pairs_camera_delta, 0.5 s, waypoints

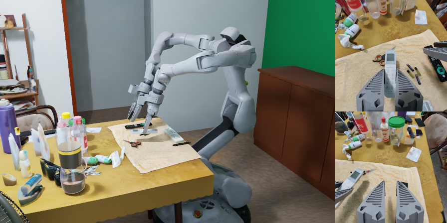R -229 45 2008, -42 91 6, -51 -29 81, 42. L -134 108 1879, -31 90 31, -7 -34 94, 40. Camera 827, 0 -94 -34

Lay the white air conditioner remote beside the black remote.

R: position x=-55 y=-62 z=+125 rotation rx=+1.9 ry=+2.0 rz=-1.4 grip=+1 | L: position x=-31 y=-38 z=+139 rotation rx=-0.1 ry=-12.5 rz=-4.9 grip=-4
